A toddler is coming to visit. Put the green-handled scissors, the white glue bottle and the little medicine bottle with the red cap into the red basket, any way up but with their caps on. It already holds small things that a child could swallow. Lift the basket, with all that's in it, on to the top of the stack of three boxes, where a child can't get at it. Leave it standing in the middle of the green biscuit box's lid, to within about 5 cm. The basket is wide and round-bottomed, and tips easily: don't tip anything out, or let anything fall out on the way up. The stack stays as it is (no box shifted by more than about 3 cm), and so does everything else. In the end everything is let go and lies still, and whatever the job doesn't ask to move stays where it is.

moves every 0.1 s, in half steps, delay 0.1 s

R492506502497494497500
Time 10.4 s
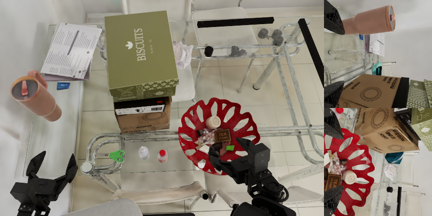C566 R552708310471557577595504532093e547700193 L414711306510529595599500490092e408683158

R483512507496486493500
R469526522492478494495
R458538533491472496495
R465530529493478498500e549492532
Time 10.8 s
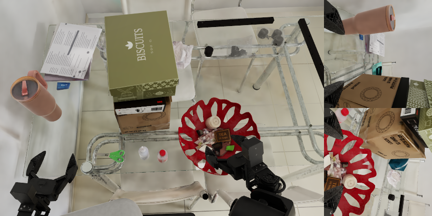C566 R547712313465561571590502543091e554699196 L414711306510529595599500490092e408683158

R461528522493478496495e551488533
R450532523491472492500
R461524517494480493500
R458518506493478492500
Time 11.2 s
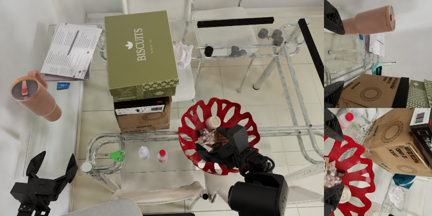C566 R539719318456566561582502557086e564697204 L414711306510529595599500490092e408683158

R446518501490472486500
R441516498490470480500
R443512496492470479500
R443512490492470479495
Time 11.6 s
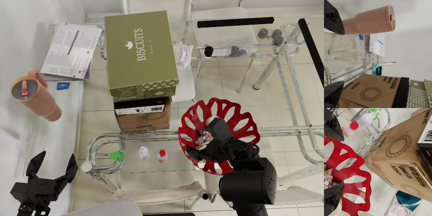C566 R529722318453575547570499572086e572693214 L414711306510529595599500490092e408683158

R447510488491470478495
R449508488493470475495
R453508489493472475500
R454508486493472475500
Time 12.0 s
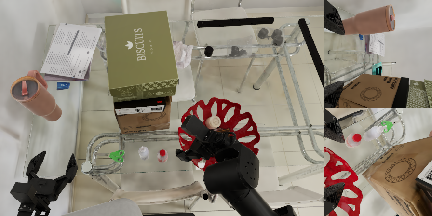C566 R518725315458585533553494585081e579686229 L414711306510529595599500490092e408683158

R459506487495472474500
R461506488494472473500
R466508489496474472500
R470508490496474472500e477460579
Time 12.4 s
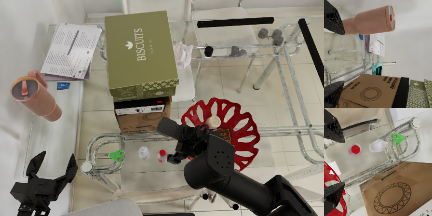C566 R510727311469593521534491593081e580678247 L414711306510529595599500490092e408683158

R471510487496474472500e464474569
R472514489496474472494
R475518486494474473494
R481514493496474472495
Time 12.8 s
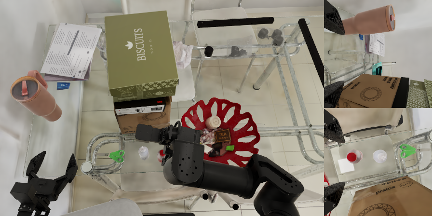C566 R504730308485598513515490598078e573672261 L414711306510529595599500490092e408683158

R481512493496474472500
R486514494496476472500
R491514496497478474500
R496508499499484484500
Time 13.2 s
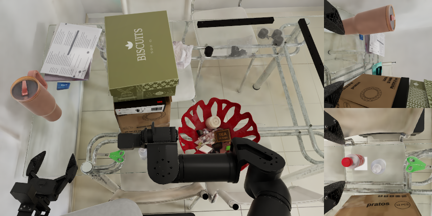C566 R501733306502600507495493600075e564664272 L414711306510529595599500490092e408683158

R496508501499486488500
R498510499496486487500e474470526
R498510499498488486500e471466529
R499502504500490487500
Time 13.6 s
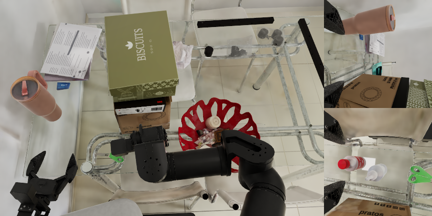C566 R500735305512599506484496599075e559660277 L414711306510529595599500490092e408683158

R500508500497490488500
R500510500497488488500
R502508501498490492500
hold
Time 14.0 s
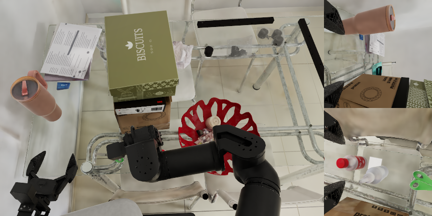C566 R500737305519598505476499597075e555657280 L414711306510529595599500490092e408683158

Re496486507
Re494486508
R499496502
hold
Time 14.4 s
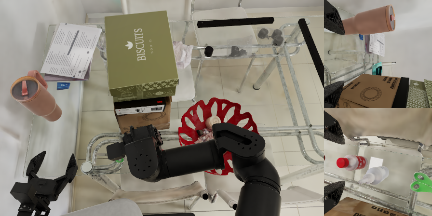C566 R500737306520598506475499597075e555655281 L414711306510529595599500490092e408683158

hold
hold
hold
hold
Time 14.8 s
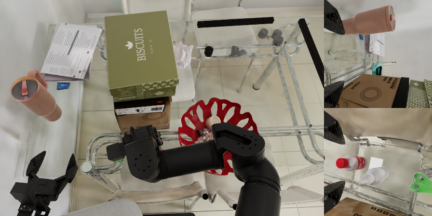C566 R500737305520598505475500597075e555655281 L414711306510529595599500490092e408683158

hold
hold
hold
R504518501
R509536502
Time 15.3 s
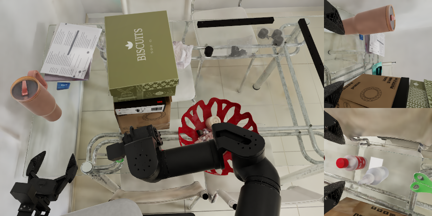C566 R500738306520598506475499597075e555655281 L414711306510529595599500490092e408683158

R513544500
R513540502
R511532503498502499500
R509526502
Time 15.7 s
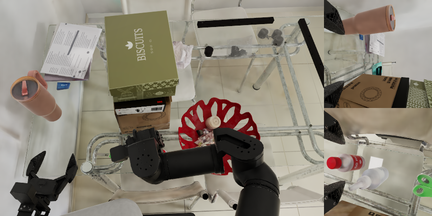C566 R502745306520598505475500597075e555660278 L414711306510529595599500490092e408683158

R505514503
R504512499
R504512501
R504514501
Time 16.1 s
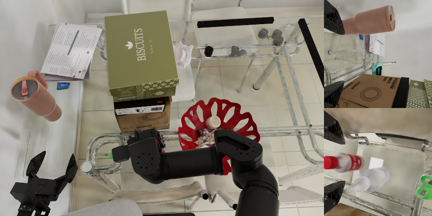C566 R503749306520598505475501597075e555662277 L414711306510529595599500490092e408683158

R505512503
R507512502
R506512500
R506510500
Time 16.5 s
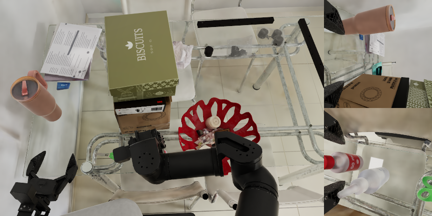C566 R503751306520598505475500597075e555663277 L414711306510529595599500490092e408683158

R504506501500502500460
R502502501500502500460
R502500501500502500460
R502500501500502500468
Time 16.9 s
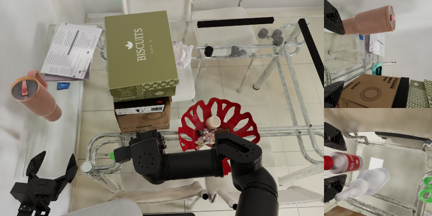C566 R503752306521598505475501597044e556664276 L414711306510529595599500490092e408683158

R502500501500500500480
R502502499500500500485
R502502499500500500486
R502502499500500500486
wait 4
R501484502502504506490
R502466506503508510490
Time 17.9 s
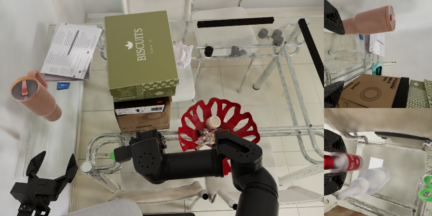C566 R504751306520598505476500597033e557664276 L414711306510529595599500490092e408683158

R503438516504516520490
R500420523503520526490
R506410529506522529490
R506410529505522532490
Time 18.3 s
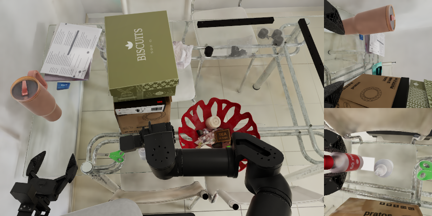C566 R505739310506600505488495599033e566661273 L414711306510529595599500490092e408683158

R513410532505524532490
R518410534505524532490
R535414534505524532490
R552416535506524529490
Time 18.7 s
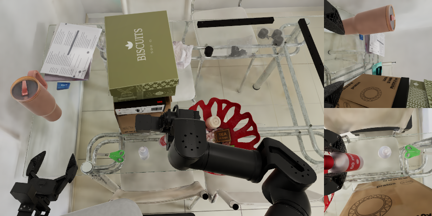C566 R509721315485599509507492599033e578660265 L414711306510529595599500490092e408683158

R564446527507520523490
R568476520507516519490
R570494511505514517490
R543496506503508512490
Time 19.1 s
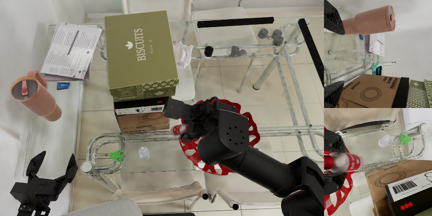C566 R521712320471594516521490597033e588662252 L414711306510529595599500490092e408683158

R543510504505510509490
R552522501508512514490
R568530499507516517490e521530408
R548522499503512510490e508522441
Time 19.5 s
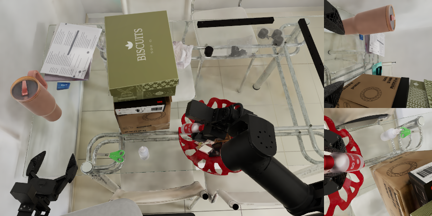C566 R532715322464590523529488595033e594665239 L414711306510529595599500490092e408683158

R543528498503512512490
R546532501509514518490
R560542497507518517490
R557544494507518519490
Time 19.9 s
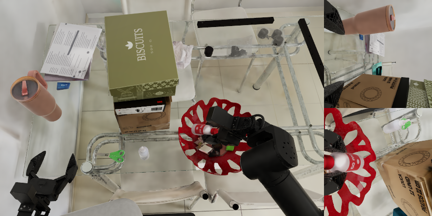C566 R541721322457585531538486591033e595670225 L414711306510529595599500490092e408683158

R557544496508520521490
R551542496505518517490
R547542497507518519490
R548544499511520522490
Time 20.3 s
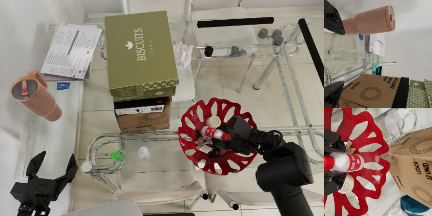C566 R552729322451577541550487585033e592676211 L414711306510529595599500490092e408683158

R542540494507518517490
R539540497507516519490
R540544501511518524490
R534546496506518519490
